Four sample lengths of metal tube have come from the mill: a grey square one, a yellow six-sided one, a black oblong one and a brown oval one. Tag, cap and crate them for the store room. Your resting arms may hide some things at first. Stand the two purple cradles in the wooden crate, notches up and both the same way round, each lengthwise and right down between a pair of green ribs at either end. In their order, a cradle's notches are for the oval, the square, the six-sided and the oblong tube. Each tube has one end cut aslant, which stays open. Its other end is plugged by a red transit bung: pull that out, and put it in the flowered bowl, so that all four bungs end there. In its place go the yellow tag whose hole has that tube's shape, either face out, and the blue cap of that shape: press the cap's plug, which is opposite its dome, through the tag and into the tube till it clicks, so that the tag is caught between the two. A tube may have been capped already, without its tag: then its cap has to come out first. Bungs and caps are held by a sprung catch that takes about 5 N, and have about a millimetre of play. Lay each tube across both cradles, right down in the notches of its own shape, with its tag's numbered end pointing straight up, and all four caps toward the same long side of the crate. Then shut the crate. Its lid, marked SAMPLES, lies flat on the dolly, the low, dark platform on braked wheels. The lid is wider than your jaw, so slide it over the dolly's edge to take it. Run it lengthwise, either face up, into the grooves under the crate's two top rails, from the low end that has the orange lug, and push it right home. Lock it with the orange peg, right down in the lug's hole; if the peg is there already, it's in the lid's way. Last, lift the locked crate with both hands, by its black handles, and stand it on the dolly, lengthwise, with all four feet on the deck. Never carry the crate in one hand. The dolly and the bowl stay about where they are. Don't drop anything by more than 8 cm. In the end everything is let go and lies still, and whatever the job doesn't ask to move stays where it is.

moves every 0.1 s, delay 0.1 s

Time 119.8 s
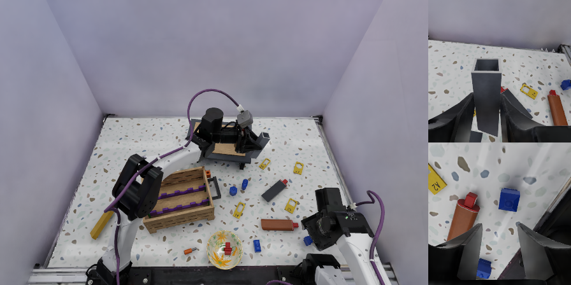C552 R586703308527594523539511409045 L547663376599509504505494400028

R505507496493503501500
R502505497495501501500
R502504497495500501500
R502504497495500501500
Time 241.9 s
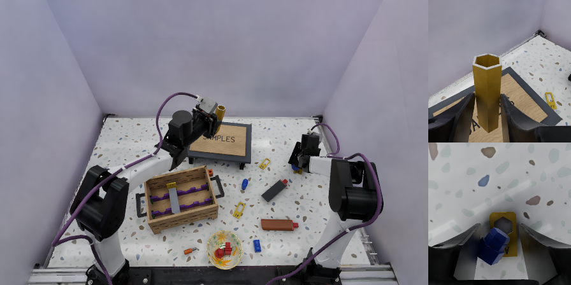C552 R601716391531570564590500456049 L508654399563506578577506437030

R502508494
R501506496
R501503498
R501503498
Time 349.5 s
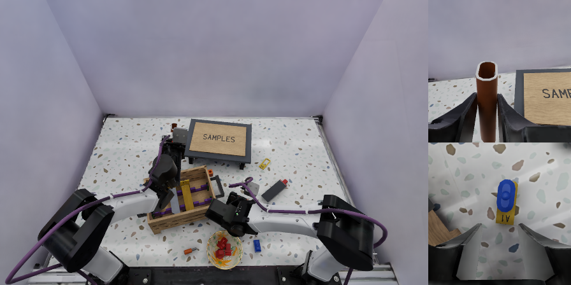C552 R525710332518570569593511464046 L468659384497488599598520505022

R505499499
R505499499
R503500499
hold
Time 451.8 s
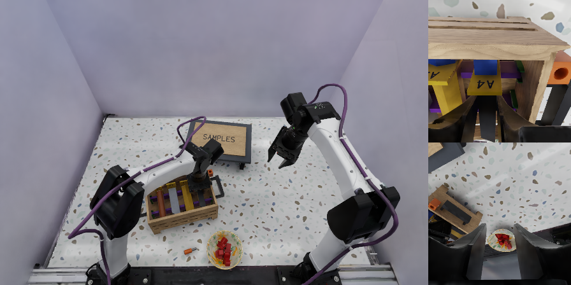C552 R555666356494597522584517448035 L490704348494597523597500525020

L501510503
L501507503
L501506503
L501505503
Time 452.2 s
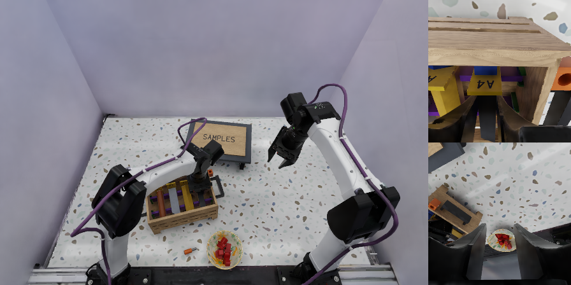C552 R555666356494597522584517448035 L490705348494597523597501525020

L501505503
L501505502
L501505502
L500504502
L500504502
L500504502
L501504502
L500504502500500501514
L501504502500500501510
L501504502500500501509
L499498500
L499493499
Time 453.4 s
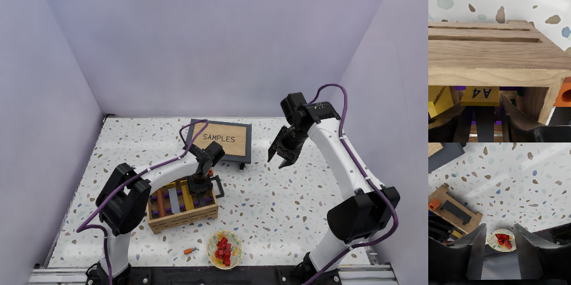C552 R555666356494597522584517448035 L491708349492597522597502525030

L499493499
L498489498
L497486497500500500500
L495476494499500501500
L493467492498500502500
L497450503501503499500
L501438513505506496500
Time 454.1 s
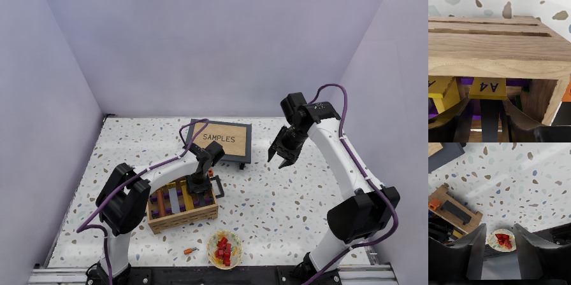C552 R555666356494597522584517448035 L490706347490598519597505525030

L497432527510514495471
L490431534512522495471
L486432561522526495483
L488432584531528493500
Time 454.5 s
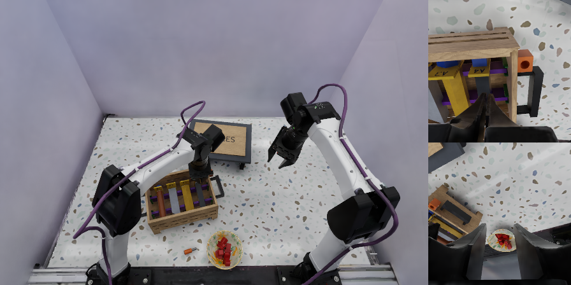C552 R555666356494597522584517448035 L491690356498596529599498514000

L490439597536524493500
L493443603538520494500
L495458601535515496500
L497474600532513498500
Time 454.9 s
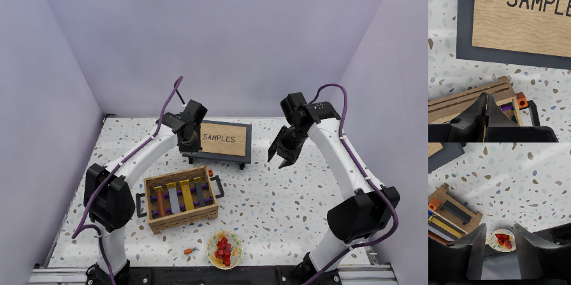C552 R555666356494597522584517448035 L484677382508584554600493496000

L496504589523509501500
L492526577515507504500
L492531558508505503500
L492526545505503502500
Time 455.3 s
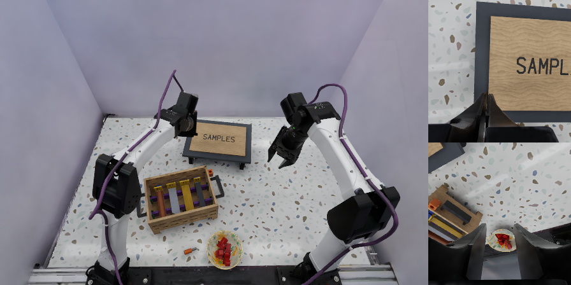C552 R555666356494597522584517448035 L480683405508574567599498490000

L497516532504503500500
L501509524504503499500
L504505518503503498500
L504504515503503498500
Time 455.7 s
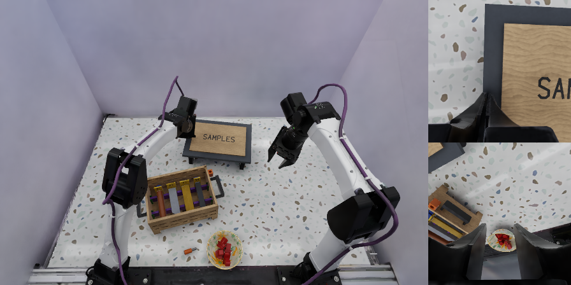C552 R555666356494597522584517448035 L477694411505576565599502489000

L504501514503503497500
L503503512502503498500
L502503511502503498500
L502503510501502498500
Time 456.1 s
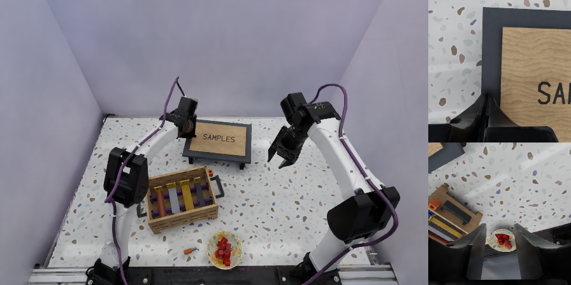C552 R555666356494597522584517448035 L478694412506575566599502489000

L502503509501502498500
L501503508
L501503508
L501503508
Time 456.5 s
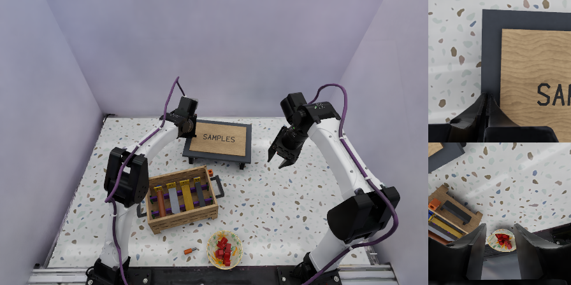C552 R555666356494597522584517448035 L478694413506575566599502489000

L501503507
L500503504
L500503501
L500503499
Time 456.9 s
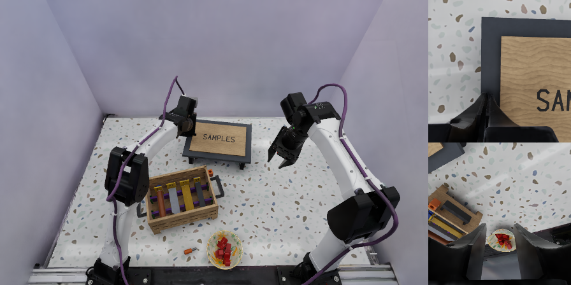C552 R555666356494597522584517448035 L478694415508574567599500488000

L500503499
L500503499
R494501514504502504540 L502504499
R488501529509505509540 L503504498
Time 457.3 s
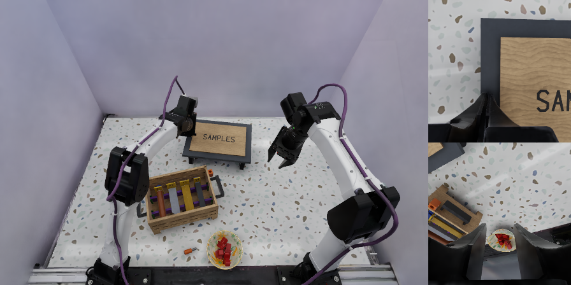C552 R555666357494597522584517448041 L478694415509573567599500487000

R479497560518509520536 L507505497
R473494586526513528510 L510505496
R475487607532514537506 L514506495499499500500
R477480618536513543500 L518507494
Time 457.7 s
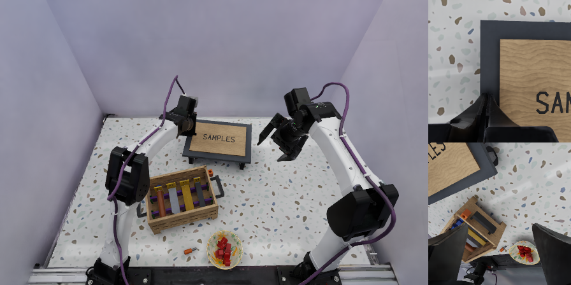C552 R551665372481590539574539446083 L478694416509573568599500487000

R489473611537510543500 L525506491
R499468601538507541500 L530506490
R511467581536503537500 L532507487
R520465568536500533500 L532507485496499500500
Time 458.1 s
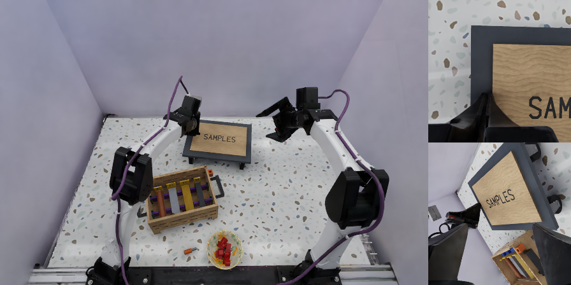C552 R551664402460564566545576453083 L482694417508572569599501488000

R528470552535499527500 L533507483496499500500
R532475540534498523500 L534507483495499500500
R527487526532497518500 L533507482495500500500
R521496517531497514500 L531507482495500500500
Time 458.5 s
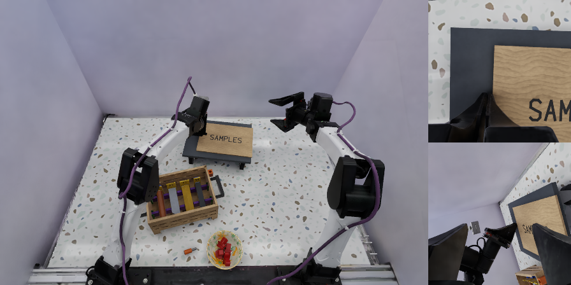C552 R563661419452532582520595474083 L489694417507571570599502488000

R508511504527496511500 L526505481495500500500
R498521495525495510500 L522504482495501500500
R488534483518493509500 L517499482495501500500
R484544476513493509500 L514495482495501500500
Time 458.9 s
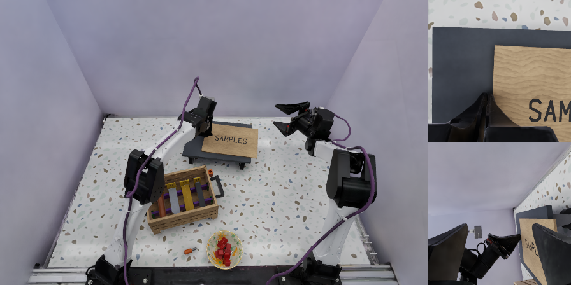C552 R568672422450511586508599491083 L494694416507572569599502488000

R484547472506494507500 L512489484496501500500
R485546472502495506500 L511483486
R486535476500496504500 L511479490499500498500
R487526481499496503500 L511476493501500497500
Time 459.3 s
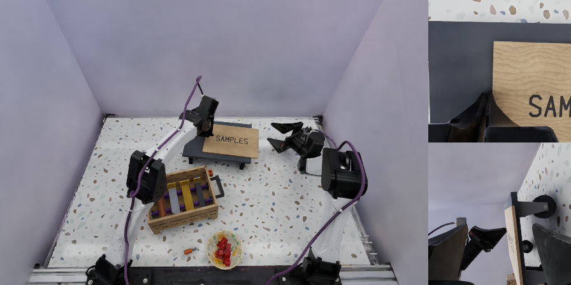C552 R566691415447508584500599490083 L495694414506575566599503487000

R489512487501497502500 L510478494502500497500
R491503492502497501500 L509482494502500497500
R492499494503497500500 L509485494502499497500
R492498494503497500500 L509486495502499497500
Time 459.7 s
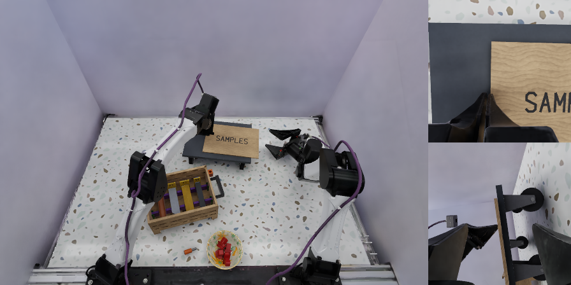C552 R565696412446509584498599488083 L496692414507575566599502486000

R492499494502497500500 L508485495502499498500
R492500495502498500500 L508485495502499498500
R493501495 L508485496502500498500
R495501497 L506486498503499498500
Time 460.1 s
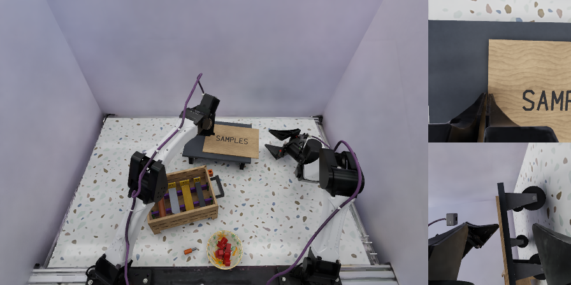C552 R564696411445508583498599490083 L497692413508575565599501486000

R498501498 L502487500503499499500
L498489501503499499500
L497489502
L497489502
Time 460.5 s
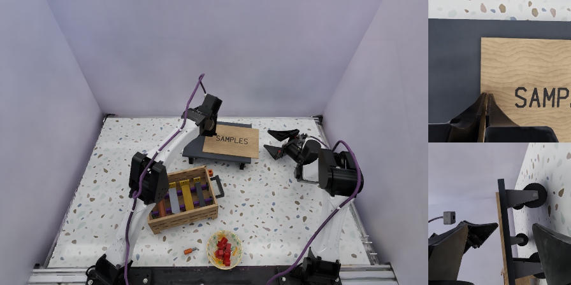C552 R562695410444507583498600491083 L499691412509575565599500486000

L497490502
L497492502
L498496501
L498501501
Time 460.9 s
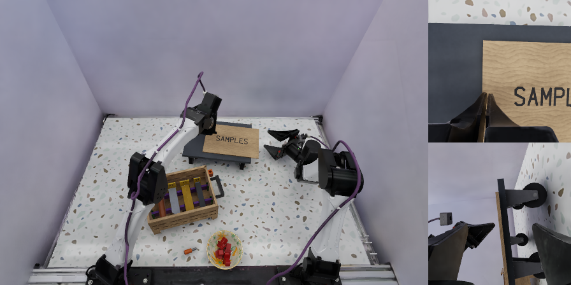C552 R562696410444507583498600491083 L498688412509573567599500487000

L498504501
L498504501
L498504501
L499504500
L500503500
L500503500
L499503500
L500503500
L500503500
R500501501 L500503500
R499501502 L500503500
R495500503500499500500 L501503499
R492500505 L501503499
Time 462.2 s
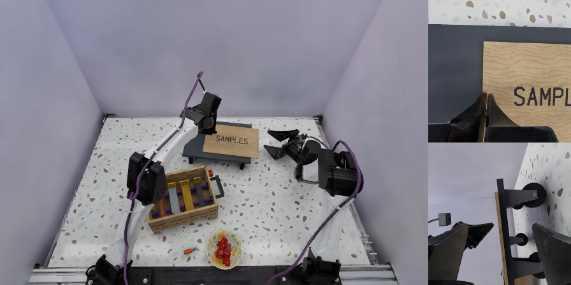C552 R562696410444507583498600490083 L498687413509573568599500487000

R487498507502498500500 L500503500
R484497510503498500500 L499503500
R483494513504498499500 L500503500
R484490514506498499500 L501503499
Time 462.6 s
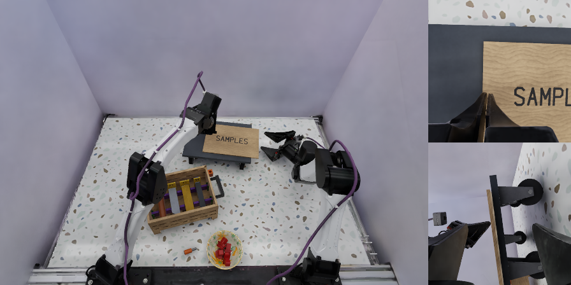C552 R559699410442508581498599489083 L498687413509573568599500487000

R487488515506498499500 L500503500
R488489516506498499500 L500503500
R490490516506499499500 L500503500
R490491516506499499500 L500503499
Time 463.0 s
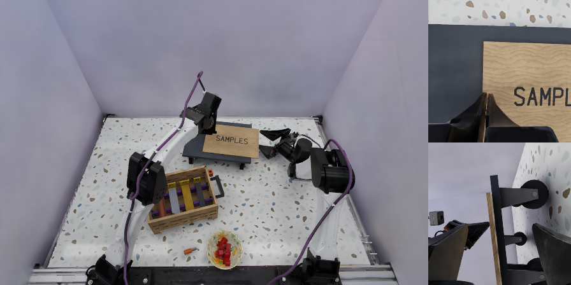C552 R554698413439506579499600491083 L498687413509573568599500487000

R493491513505499499500 L500502500
R494490513505499499500 L500502500
R495490512505500500500 L500502500
R494490512505500500500 L500502500
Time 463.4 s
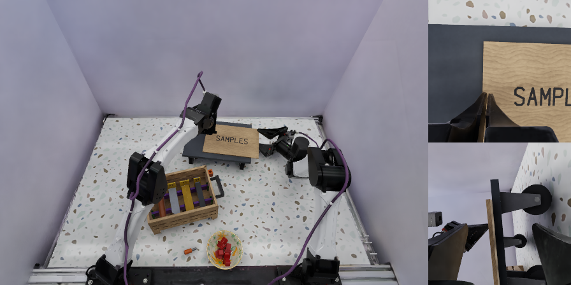C552 R552698416438505578499600493083 L498687413509573568599500487000

R493491512505499500500 L500502500
R493490512505499499500 L500502500
R494488512506499499500 L501502499
R495488510505500499500 L501502500
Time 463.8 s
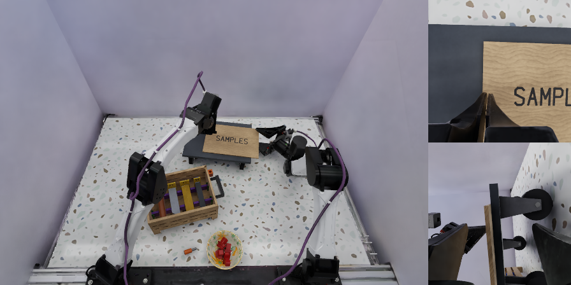C552 R551699418437504578499600495083 L498687413509573568599500487000

R496490508504500500500 L500502500
R497491506503500500500
R498491506503500500500
R498490507504500500500
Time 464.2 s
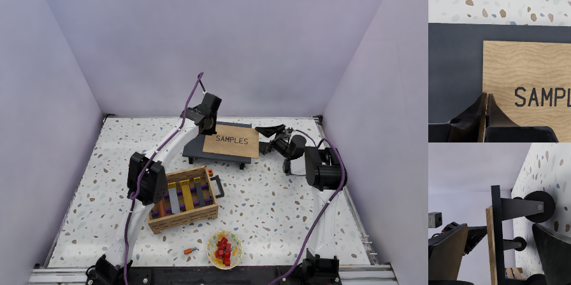C552 R550698418437503578499600495083 L498688412509573567599500487000

R498489507504500499500 L501498500
R498491505503500499500 L501498500
R499494503 L501498500
R500497501 L500498500
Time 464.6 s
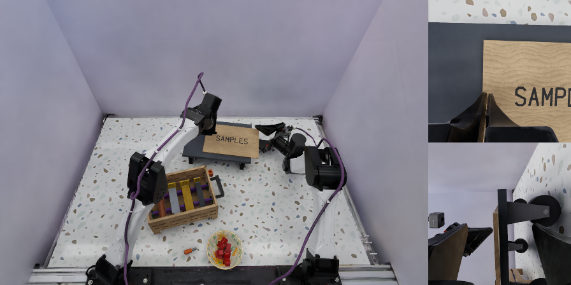C552 R550697420437501577499600498083 L498689412509574567599500487000

R500498501 L500498500
R501497501 L500498500
R500497501 L501498500
R501497500 L501498500
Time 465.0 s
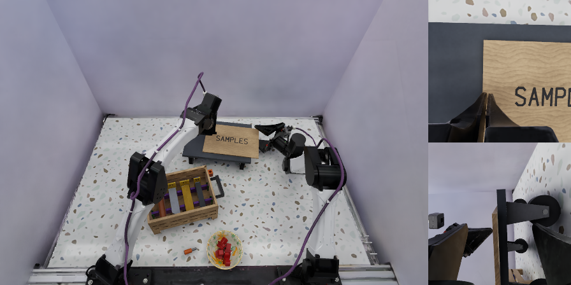C552 R550697420437502578499600497083 L498689412509574567599500487000

R500497500 L500498500
R500497500 L500498501
R500497500 L500498501
R500497500 L501498500
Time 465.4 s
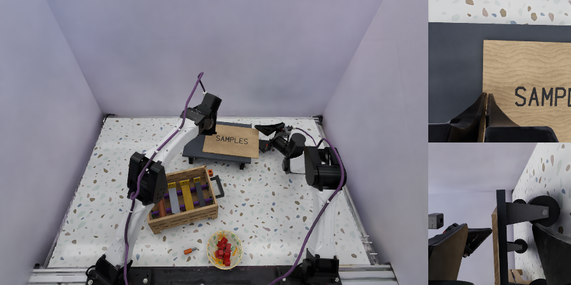C552 R550697420437502578500600497083 L498689412509574567599500487000

R500497500 L501498500
R500497500 L500498500
R500497500 L500498501
R500497500 L500498501
R500497500 L500498500
R500497500
R500497500 L500498500
R500497500
R500497500
R500495500501500501476
R500493500501500501476
R500492500501500501460
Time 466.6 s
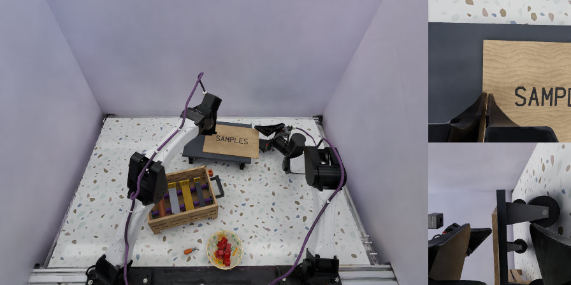C552 R550697420437502578500600498068 L498689412509574567599500487000

R500492500501500501474
R500494500500500501460
R500496500500500501463
R500498500499500501472
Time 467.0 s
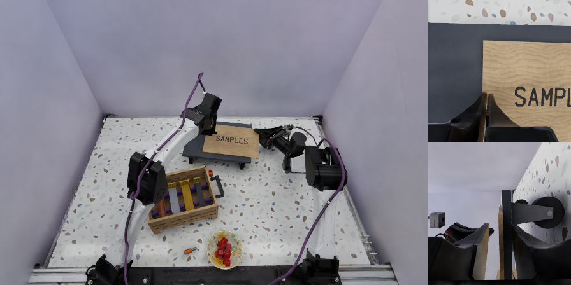C552 R550695420437501578500600499018 L498689412509573567599500487000

R500499500499500501493
R500498500
R500497500
R500497500
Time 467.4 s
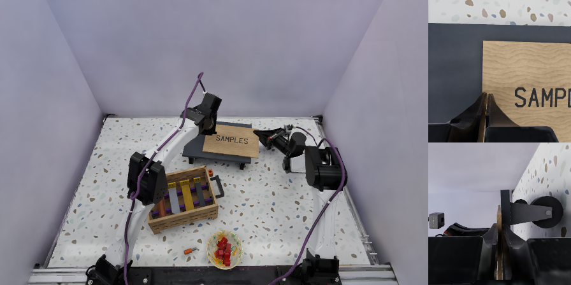C552 R550696420437502578500600498005 L498689413509573567599500487000

R500496500 L501497492498499500530
R501495500499500501496 L502496485497497499530
R501489499 L502494464493494499525
R501483498498500500496 L501492445489491499500
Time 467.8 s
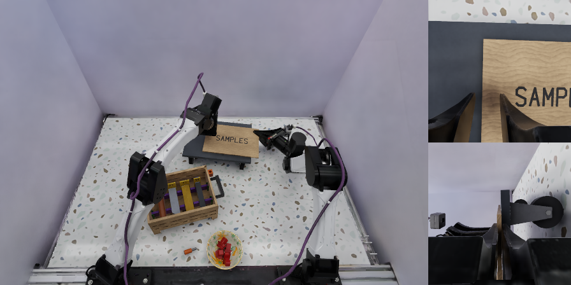C552 R550695420437502578500600498005 L498689411508574566599500488030

R500474484499494500496 L502486418485488500500
R498470471500488500496 L503482402483487500500
R499476445500480499496 L499483390480486502500
R499483426501473499496 L494488385478487505500
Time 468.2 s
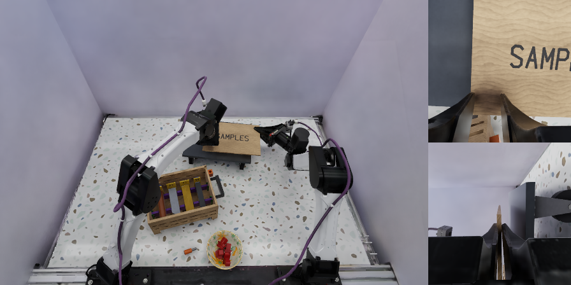C552 R548686416433500574501600500005 L500684390506582557600497495030

R508497413502473498496 L493490392479488506500
R511506409506474497496 L493490399482490508500
R511519421503481498496 L496489417487494506500
R510525434500486499496 L498489431491497505500
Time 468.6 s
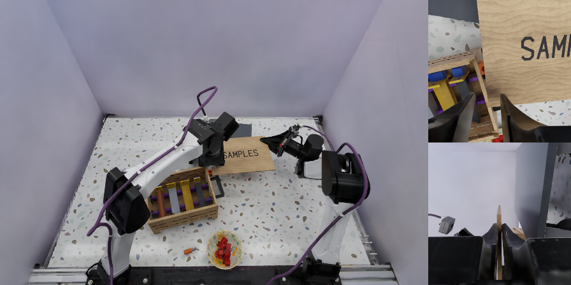C552 R551682394419500559501600502005 L503677359503590544600496501030

R507525455497492500496 L498492452494499505500
R506523468495496500496 L498495467496500504500
R504516481496497500496 L497500481497499505500
R503512488497498500496 L495503488498499505500
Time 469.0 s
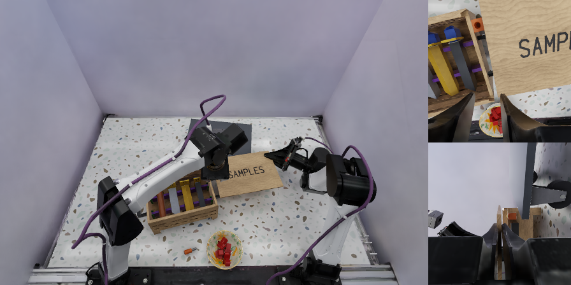C552 R554687381415501553500600499005 L505673345504592540600496500030

R502509492 L494502492498498504500
R502509492 L494502493498499504500
R502509492 L494502493498499504500
R502509493497499500496 L494502493498499504500
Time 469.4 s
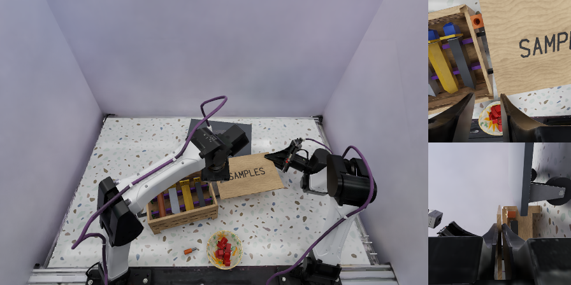C552 R554688380415501553500600500005 L505673344503592539600497500030

R501509493 L495502494499499504500
R501507496 L497501496500499503500
R500505498 L498501499
R500503499 L498500502
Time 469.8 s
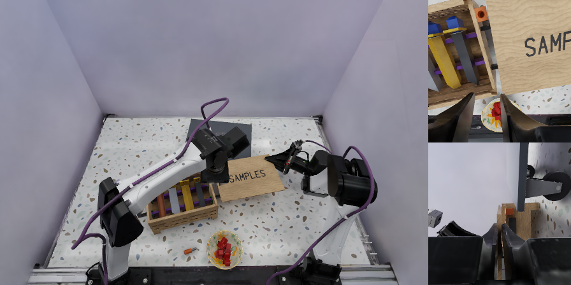C552 R554689379415501552501600499005 L504673342500593538600499501030

R500503500 L499500503
R500503500 L500500503
R500503500 L500500503
R500502500 L501500502
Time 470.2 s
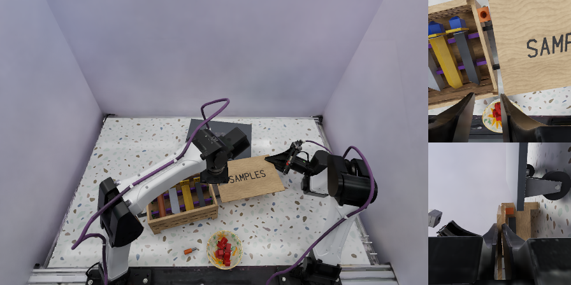C552 R554689379414502552501600498005 L504673342499592538600500501030

R500502500 L501500502
hold
hold
hold
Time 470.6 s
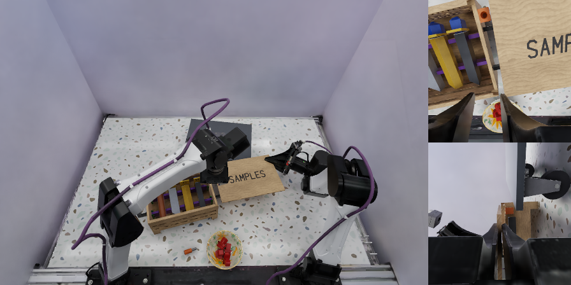C552 R554689378414502552501600497005 L504673342499592538600500501030

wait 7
R499502501
R497502501500499500496
R494504503500498500496
R493506504
R493506505500498500496
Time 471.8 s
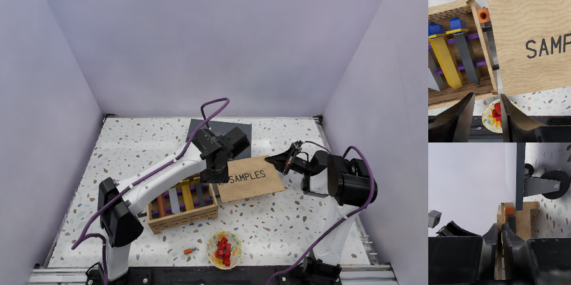C552 R554690378414502552500600497005 L504673342499592539600500502030

R491503506501497500496
R490501507502496500496
R490500508502497500496
R491500507502497500496
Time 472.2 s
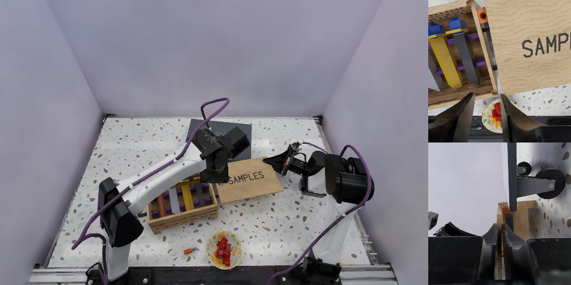C552 R553692379414503550500600495005 L504673342499592539600500502030

R492500505502497500496
R493498505502498500496
R495497505
R495496505
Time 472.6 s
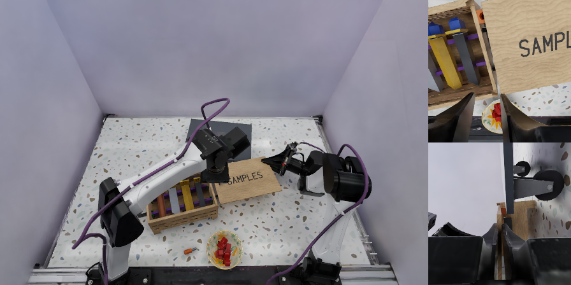C552 R551694379413503549500600494005 L504673342499592539600500502030

R496496505
R496496505
R497496504
R498498502
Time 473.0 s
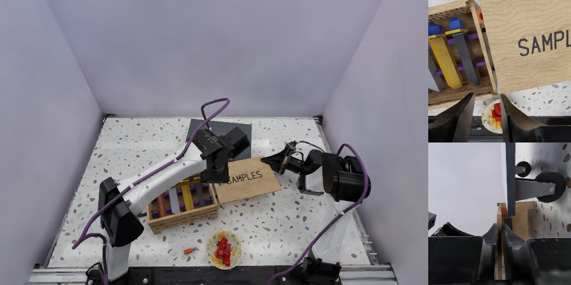C552 R551693380413502548500600496005 L504673342499592539600500502030

hold
hold
hold
hold
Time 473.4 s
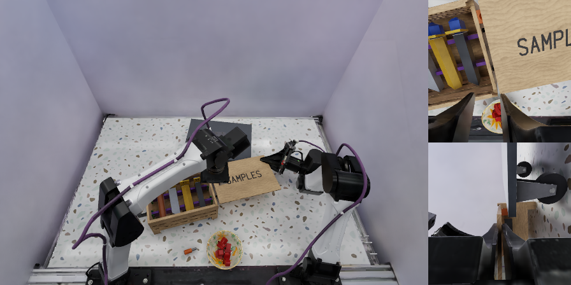C552 R550693380412502548500600496005 L504673342499592539600500502030

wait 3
R499500500
R498500501500499499496
R495500501501499499496
R493500502501498499496
